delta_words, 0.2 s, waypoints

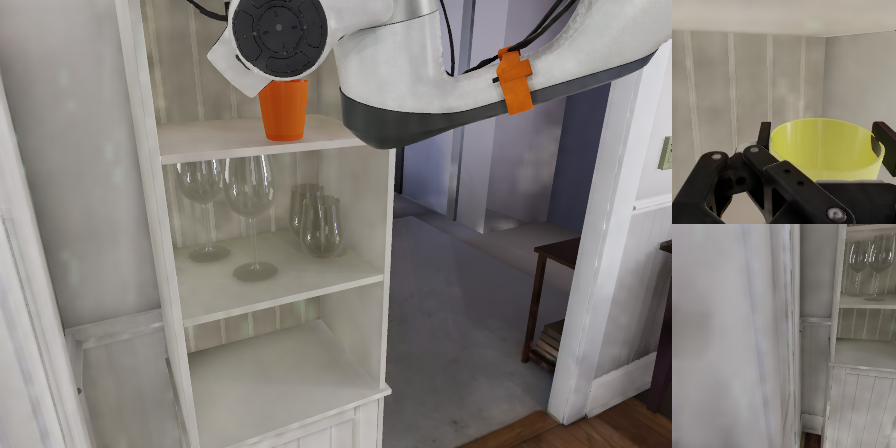R -69 -47 712, -9 -10 99, 100 -1 9, 76. Camera 631, 0 35 94, 100 0 0

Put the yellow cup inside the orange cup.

R left 9 down 1 away 3 tipaway 1 tipleft 1 close 40
